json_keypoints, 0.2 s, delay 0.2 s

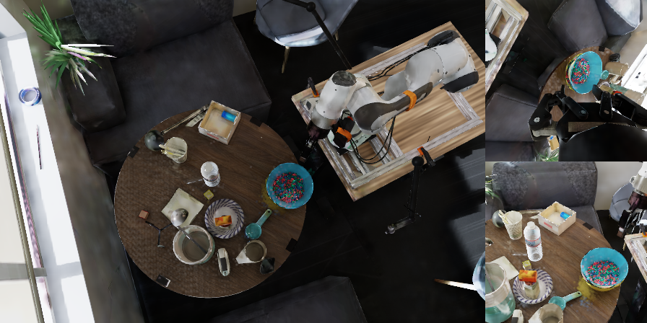R 323 80 185, 35 26 -90, 75 50 43, 69. Camera 724 316 1455, -14 -24 -96, -88 47 1
{"arm": {"points": [281.4, 48.4, 292.8, 289.6, 57.9, 165.4, 356.1, 102.3, 204.0]}}

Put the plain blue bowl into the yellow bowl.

{"done": true}
